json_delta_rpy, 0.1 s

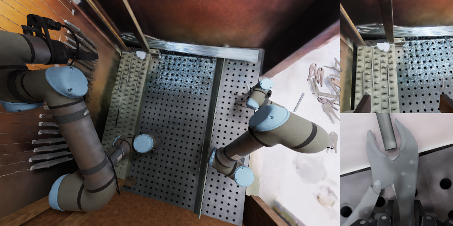R 567 -362 48, 0 -14 -99, -99 17 -2, 29. L 370 546 718, 48 0 -88, 2 -100 1, 87. Camera 186 61 1165, 7 17 -98, 27 -95 -14

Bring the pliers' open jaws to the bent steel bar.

{"right": {"position": {"x": 0.3, "y": 0.2, "z": 0.9}, "grip": 0.00}}
